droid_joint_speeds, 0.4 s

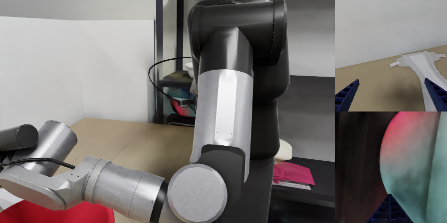R joints -32 -89 95 -85 -10 48 -19, 176 -751 76, 23 -75 -62, 13 -61 78, 0. L joints -8 32 12 -101 59 34 118, 539 324 230, 93 -25 -26, -26 -97 -2, 103. Camera -19 725 520, 24 -93 -29, -97 -25 0

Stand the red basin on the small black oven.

[-0.08, -0.03, -0.03, -0.56, -0.03, 0.55, -0.01, 0.99, 0.00, 0.00, 0.00, 0.00, 0.00, 0.00, 0.00, 0.00]
